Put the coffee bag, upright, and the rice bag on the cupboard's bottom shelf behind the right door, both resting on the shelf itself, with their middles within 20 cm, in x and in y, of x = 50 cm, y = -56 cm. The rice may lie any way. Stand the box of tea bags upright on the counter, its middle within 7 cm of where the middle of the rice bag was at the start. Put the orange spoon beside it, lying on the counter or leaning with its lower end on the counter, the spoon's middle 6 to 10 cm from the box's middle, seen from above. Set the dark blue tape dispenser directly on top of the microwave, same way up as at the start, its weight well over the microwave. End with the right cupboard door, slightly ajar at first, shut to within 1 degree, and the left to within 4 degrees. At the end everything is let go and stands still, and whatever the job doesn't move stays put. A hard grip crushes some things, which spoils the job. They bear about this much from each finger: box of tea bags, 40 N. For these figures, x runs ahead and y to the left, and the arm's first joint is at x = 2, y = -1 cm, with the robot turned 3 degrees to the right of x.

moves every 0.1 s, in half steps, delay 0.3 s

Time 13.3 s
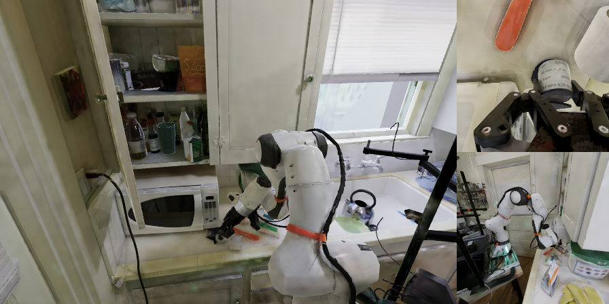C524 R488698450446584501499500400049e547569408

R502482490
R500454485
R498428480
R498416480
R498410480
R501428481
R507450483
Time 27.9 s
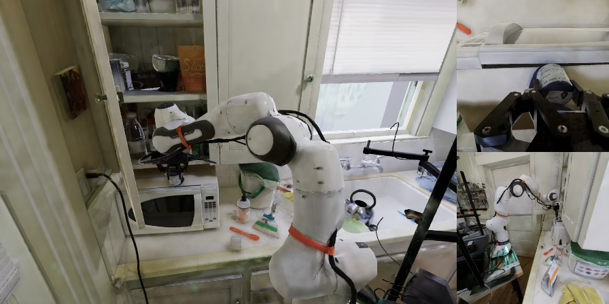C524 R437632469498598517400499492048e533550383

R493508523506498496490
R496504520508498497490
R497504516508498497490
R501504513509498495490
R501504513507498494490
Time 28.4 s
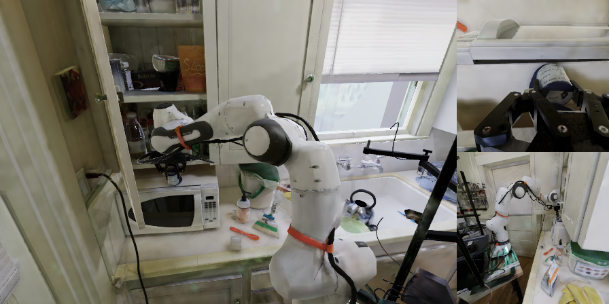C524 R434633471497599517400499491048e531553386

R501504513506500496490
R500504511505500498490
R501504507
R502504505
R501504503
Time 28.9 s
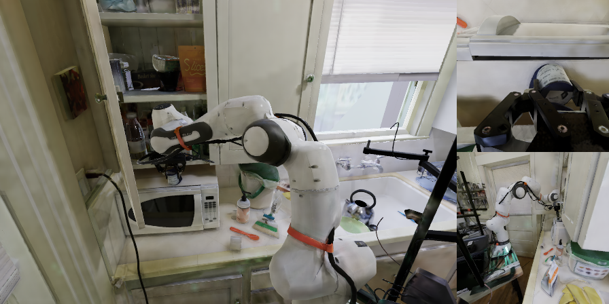C524 R434633472499598519400500490048e531553386

hold
hold
hold
R500502500500502500527
R500502500500502500527
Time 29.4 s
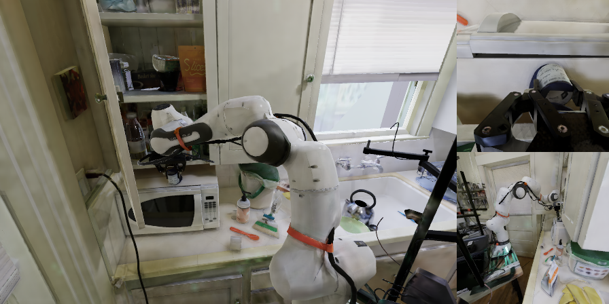C524 R434633473499598520401501490048e530553387

R501500498500500500527
R500496496500500500519
R500480480502500501510
R501464468
R518442451
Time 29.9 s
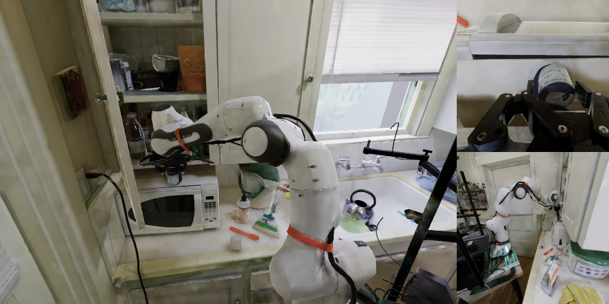C524 R435635473500598519400502491074e530553386

R536420439505500504500
R570404441507504505500
R602396448510504508500
R632394464513504510500
R650398474515504511500
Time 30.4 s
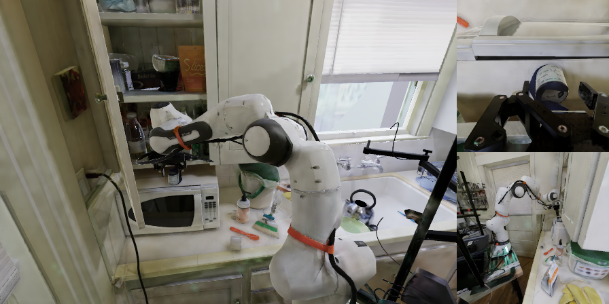C524 R435629470499598521400500492075e532551383

R620432477513504505500
R622436478513504505500
R621434479514504508500
R634422485515504511500
R647410490519506512500
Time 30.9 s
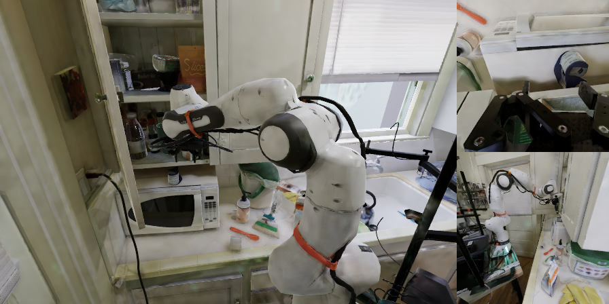C524 R453611469493596528400494496075e540540362

R651406487519506512500
R647408486521506513500
R643410484518506514500
R639412485518504514500
R635412487518504514500
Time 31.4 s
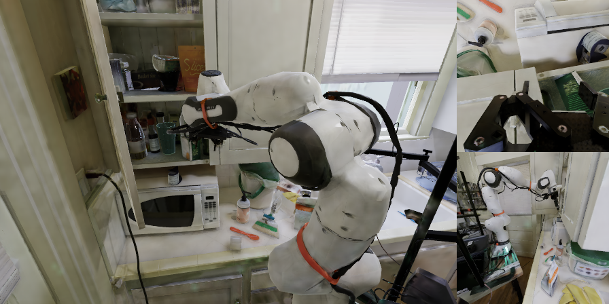C524 R476596472488592537401487500075e544537343

R633414489520504515500
R628414489520504515500
R626414490519504517500
R623412491521502517500
R622412493523502518500
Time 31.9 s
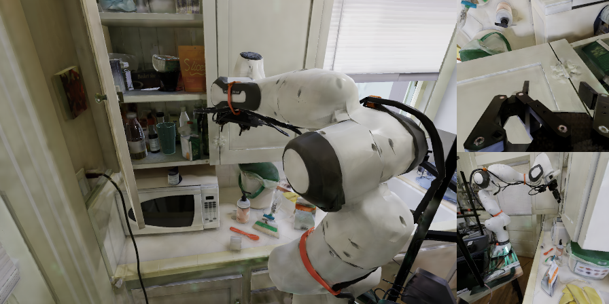C524 R503578474483587547402479504075e548538329

R605424492522502516500
R586434491520500515500
R571442491519500512500
R564444492519498512500
R561444493519498512485
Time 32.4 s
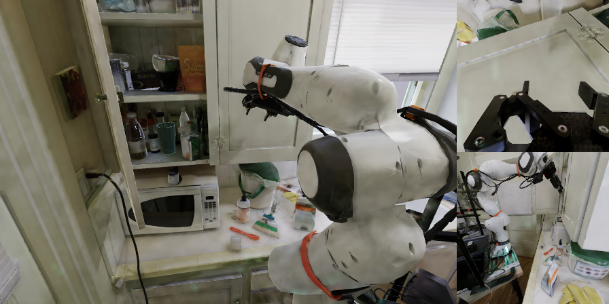C524 R528561476479578558405470506075e553539322

R563442494519498512485
R563438494520498515489
R562434496520498515500
R562432498521496513500
R561430500522496514500
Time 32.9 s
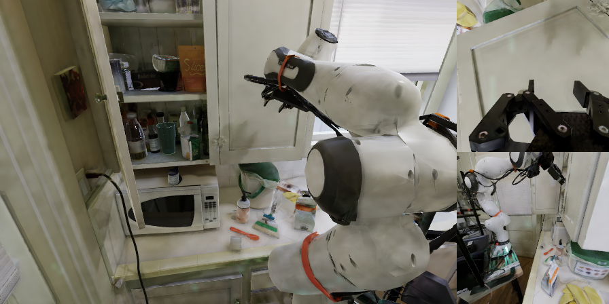C524 R544552477476571566407463506061e555540319

R561428500522496514500
R561428500524498515500
R561428500524498515500
R561428500524498515500
R561426500525496513500
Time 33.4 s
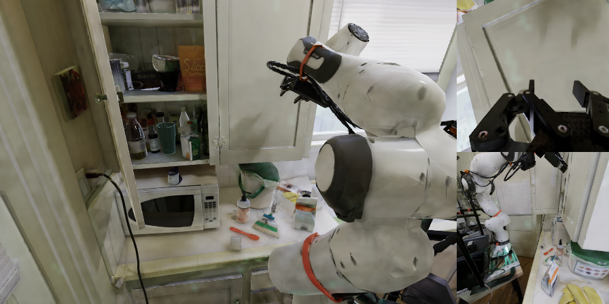C524 R561541478473561575411455504061e559540318

R563426500527496513500
R564424503527498513500
R565424506527498513500
R556430506525498513500
R549436508523498512500
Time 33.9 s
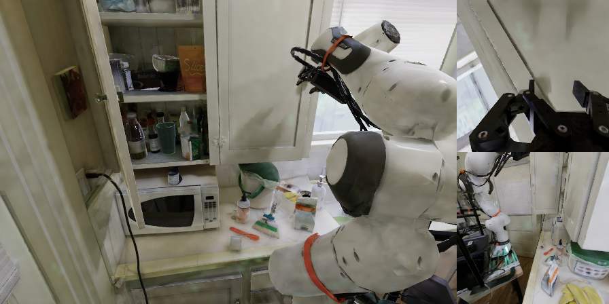C524 R574532479470550581414449500061e563540318

R527452507518496508500
R508464506514496504500
R496472505510496502500
R492476503508496501500
R493476501508496501500
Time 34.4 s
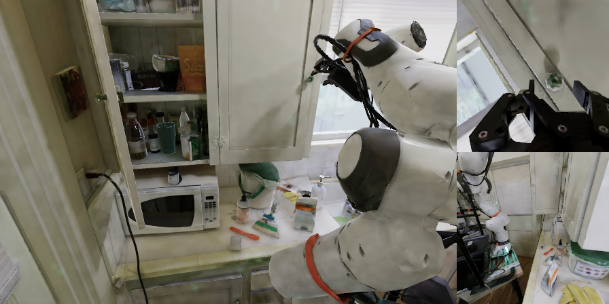C524 R586524479468539586418443496061e567541318

R495478502506496500500
R496482500506498500500
R497488501
R498496499
hold
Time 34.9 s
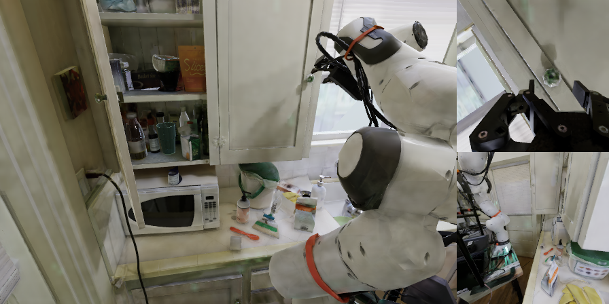C524 R585522480467537587418443493061e568541319

hold
hold
R496508509
R491514520
R486522533
R484526539
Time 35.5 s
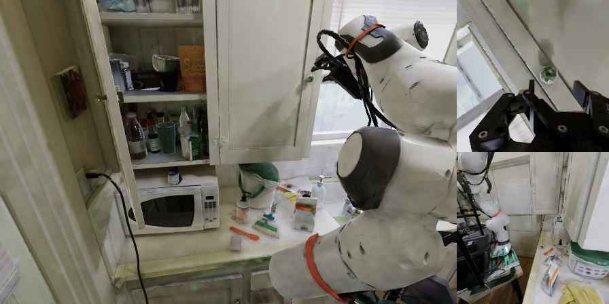C524 R585521480466535587418443492061e568540319

R482524538
R484520532
R490512520
R492508514
R493504512
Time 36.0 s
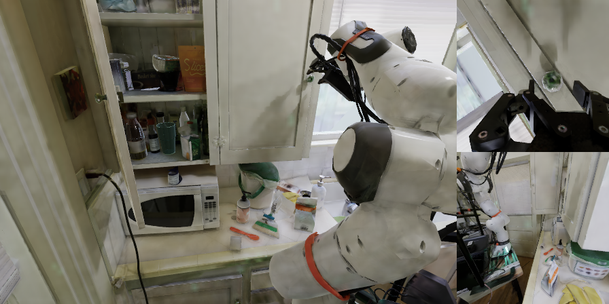C524 R583524486467536587418443492061e567539323

R493504512
R491506516
R494504515
R495504513
R495502511
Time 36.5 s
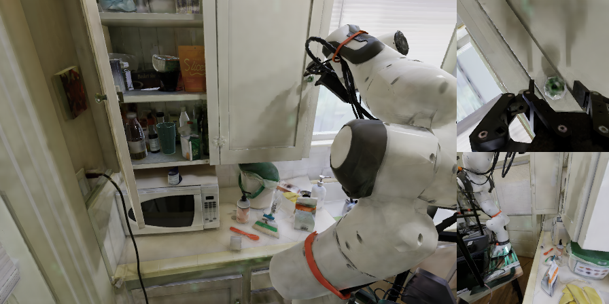C524 R581526489467536587418443492061e567539325

R497498507
R498498504
R499496502
R500496500
R500496500500498500460
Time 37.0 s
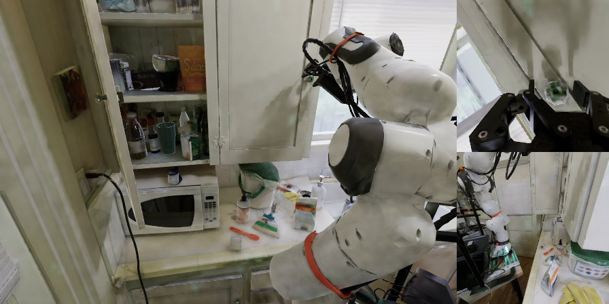C524 R580527491467536587418443493061e567539327

R500498500500498500460
R502498501500500500460
R502500501500500500460
R502502501500500500463
R503502499500500500464
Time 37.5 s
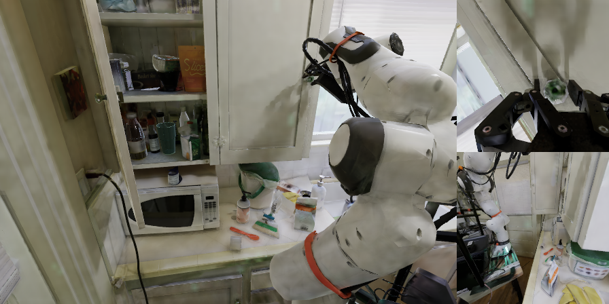C524 R580526491467536587418443492042e567539327

R503502499500500500464
R503502499498500499464
hold
hold
hold
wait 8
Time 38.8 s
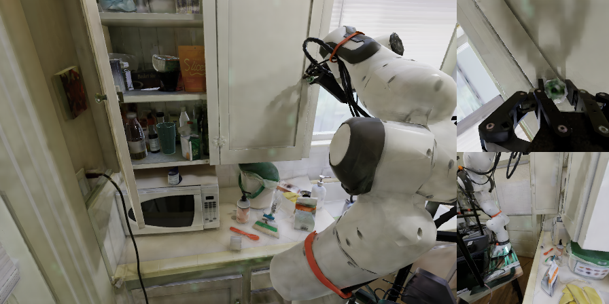C524 R580526491466535587418443492036e567539327

hold
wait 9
R504500486498504499490
R505498472496508500490
R505498446491512501490
R506498424490516502490
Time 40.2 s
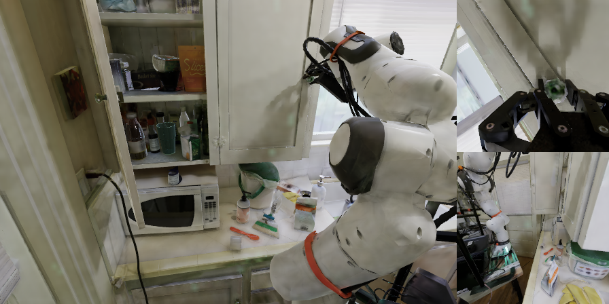C524 R580526491466536587418443492036e567539327

R504498404488520504490
R500498392488522504490
R497498384488522504490
R493498382489522506490
R487498382489522506490
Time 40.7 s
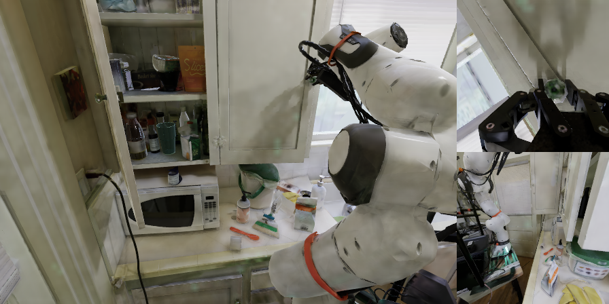C524 R580527481474544586417444503036e563540319

R483498385489522506490
R479498385489522506490
R474498387489524506490
R471498388490524509490
R466498390490524509490
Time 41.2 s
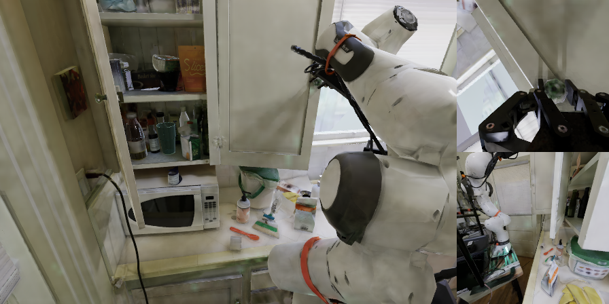C524 R579527464483552584419445517036e556545307

R462498393490524509490
R457496395490522509490
R454496398492522510490
R450496401492522510490
R447496404492524510490
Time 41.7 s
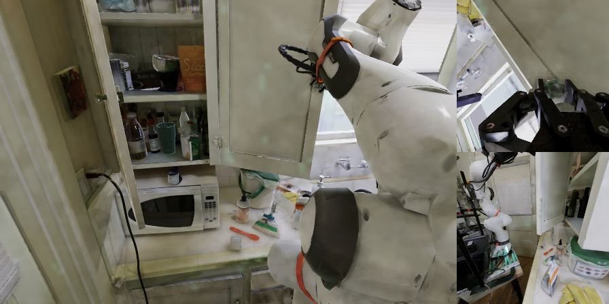C524 R573528446492560580423445533036e547551296

R444496405492524510490
R439496407494524510490
R436496410493522512490
R432496413493522512490
R431496417490522513490e447540482
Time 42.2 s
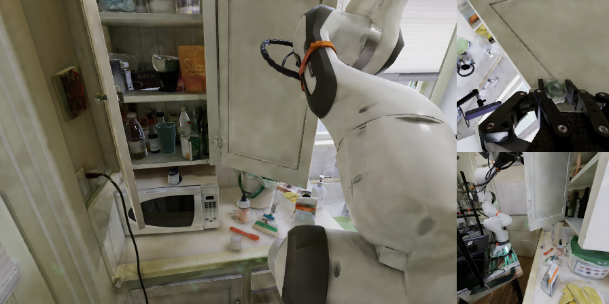C524 R564528430499566575431445547036e539559289

R427496420490522513490e447536486
R424494423490522513490
R421494425492522514490
R417494428494520515490
R414494431494520515490
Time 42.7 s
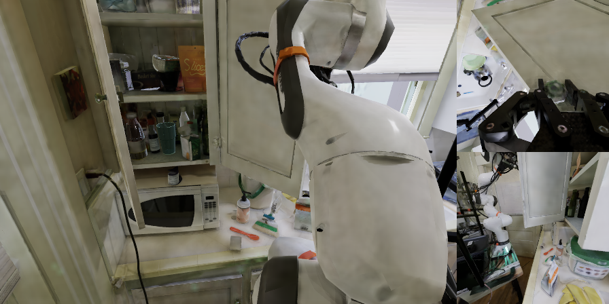C524 R551529415504572569443445561036e532566284

R409494433495518517490
R403494436495520517490
R400494438496520516490
R397494441498522514490
R395494445500524511490
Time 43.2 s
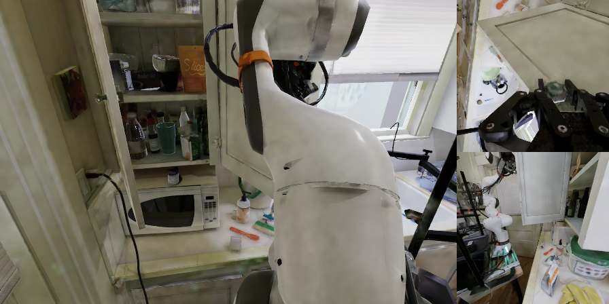C524 R539529405508576565455445570036e526569284

R391492450501526507490
R389492454504528506490
R392492459504528506490
R399492466504524506490e451514523
R412492472504520506490e460510522
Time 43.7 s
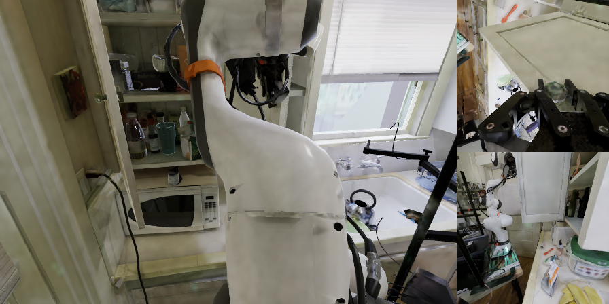C524 R524529397515578561469445578036e519573285

R422492478504516506490
R433492483504512506490
R439492485504508506490
R445492486502506505490
R449492487502504505490
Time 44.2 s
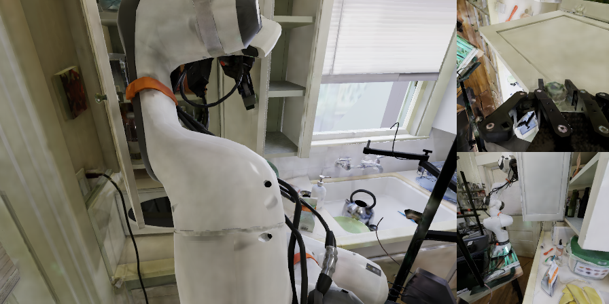C524 R511529393525578558482445581036e512575288

R451492488502504505490
R451492488501502507490
R453492489501502507490
R456492490501500507490
R459492489501500507490
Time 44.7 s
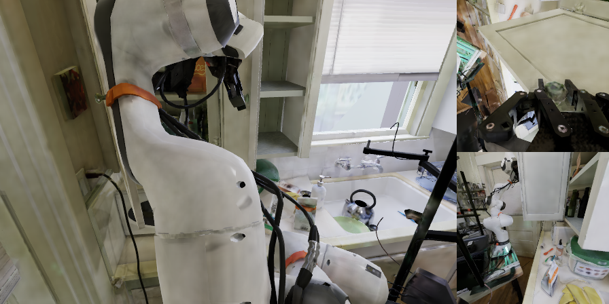C524 R506530391529577557487444582036e509575290

R463492491501498507490
R466492492501496507490
R469492491501496507490
R471492492501496507490
R469492491501496507490
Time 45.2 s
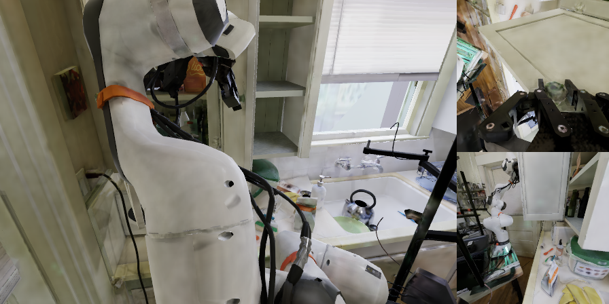C524 R504530391530577556489444582036e508575292

R469492491501496507490
R469492491501496507490
R471492492501496507490
R469490491501496507519
R469490491502496505519
R470488489502496505519
R469492491500492504512
R464484487498492504500
R462474482497490503500
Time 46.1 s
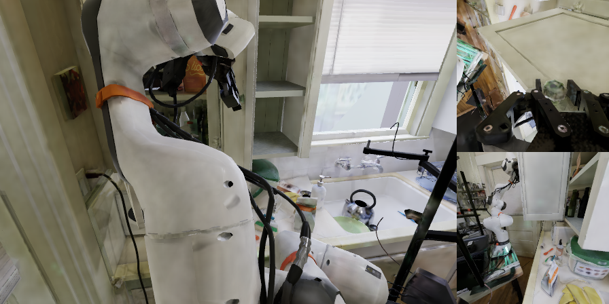C524 R504528390530576557491443582052e508575292

R468470458488480502500
R474470439483472499500
R486476425475460498500
R492482416469452496500
R504492419466446494500
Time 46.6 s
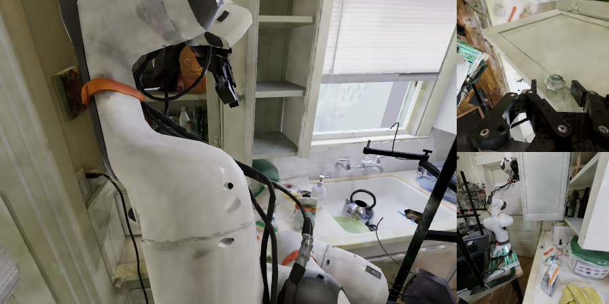C524 R502524384529577557491443582055e509573292

R513498423464442493500
R527510440464442493500
R539518453464444493500
R551532476466446494500
R558542490466448494500
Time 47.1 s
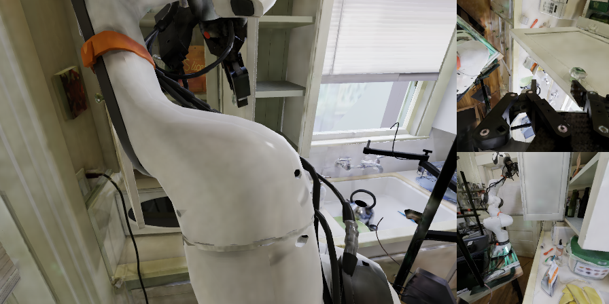C524 R506522367518586548471458586055e520566291

R562554508467452495500
R564562518470456494500
R562566528474460495500
R560568534477464497500
R556568541479466498500e556502480
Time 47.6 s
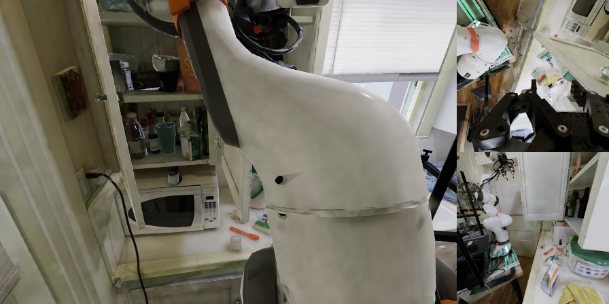C524 R520527364509594534451475583055e532561289

R554568547483466499500e557502483
R551570550486468498500
R549570553486468498500
R547572554487468499500
R546574556487470499500
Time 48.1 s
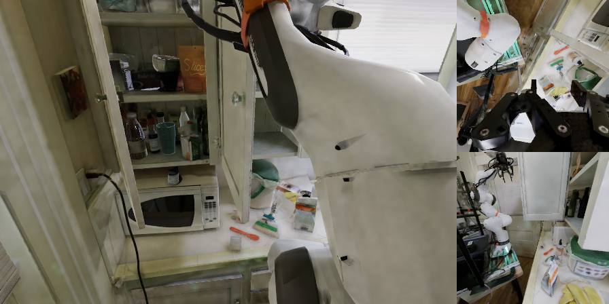C524 R532536369505597522442485580055e539560287

R542574559488470497500
R542576561490472498500
R537576561490472498500
R536578563492472499500
R531578565493474497500
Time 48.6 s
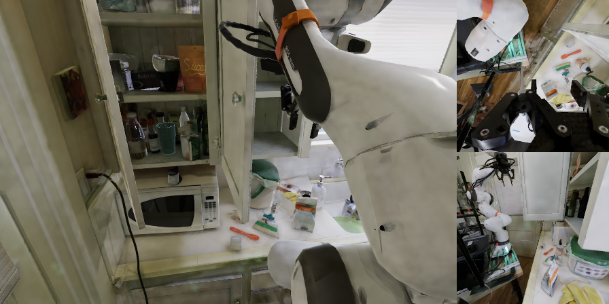C524 R544546378503599513435492576055e545559287

R529580566494474498500
R526580567494476498500
R523582568494476498500
R521582569497476497500
R515582572497478497500
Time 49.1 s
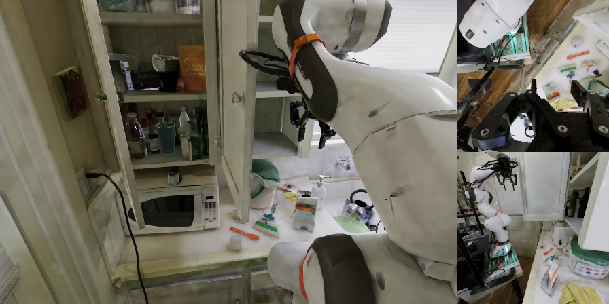C524 R554558388503600507430497571055e548557289

R511584572499478497500
R508584573499480497500e528488512
R506584574502480496500
R502584572502482496500
R498584573502482496500
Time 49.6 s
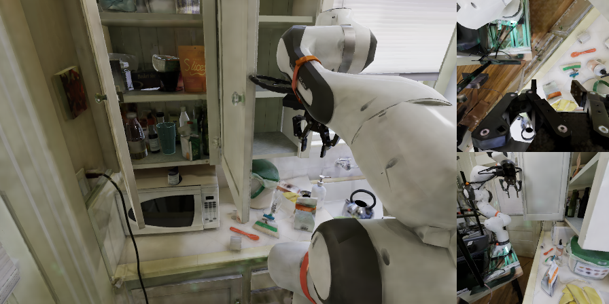C524 R561570400504600504427501568055e550554292

R495584574503484497500
R492586575504484495500
R491586574504486495500
R488586575504486495500
R484586574506486496500
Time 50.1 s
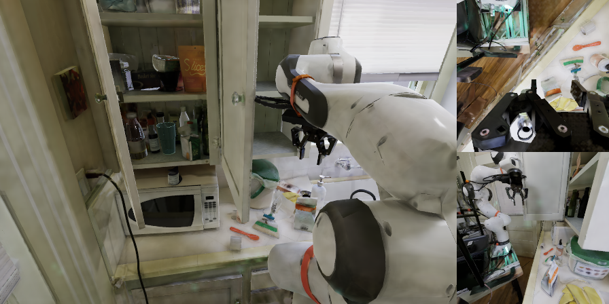C524 R565583413506600504426502567055e552551296

R482586573507488494500
R481586572507488494500
R478586569507490494500
R476588568507490494500
R474588567508492492500
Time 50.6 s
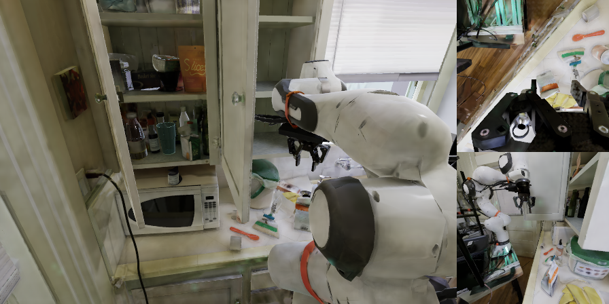C524 R567596426509599507425502566055e552547303

R472590566508492492500
R471590564508492492500
R469592563508490492500
R468592560509490493500
R468592560509490493500
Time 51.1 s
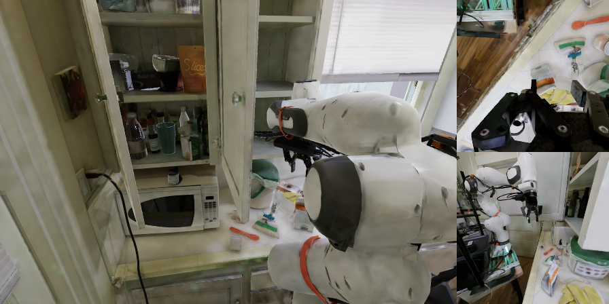C524 R567610439512599510425502566055e552543311

R467594558509490493505
R466594555509490493505
R464596554509490493500
R465596553510492491500
R463596552510492491500
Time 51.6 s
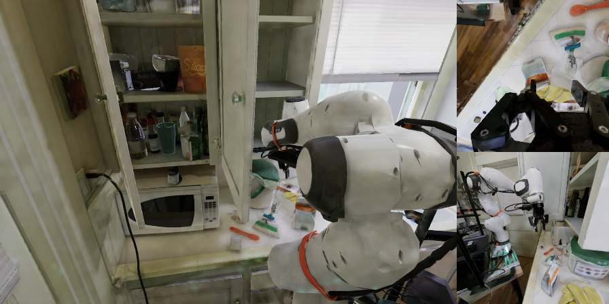C524 R566624450516598515425502566058e552539321

R464596550510490491500
R465596548510490491500
R464596545510490491500
R462596543512490492500
R459596541511490494500
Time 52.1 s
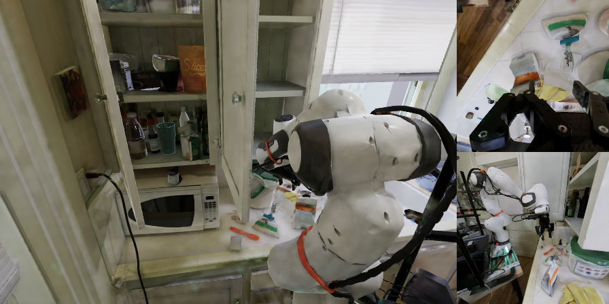C524 R564639461520596521424502565060e551537334

R458594539511490494500
R457586534510490496500
R459570526508490497500
R458558523507490499500
R458546522507490499500
